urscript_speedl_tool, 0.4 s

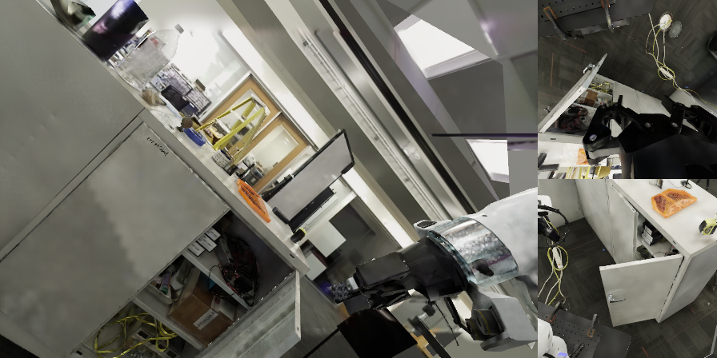R 237 69 319, -24 96 13, -79 -12 -61, 87. Camera 189, 6 6 100, 68 -73 0

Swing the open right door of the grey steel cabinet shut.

speedl(in_tool([-0.002, -0.129, 0.036, 0.03, 0.05, -0.01]), a=5)
rq_move(185)
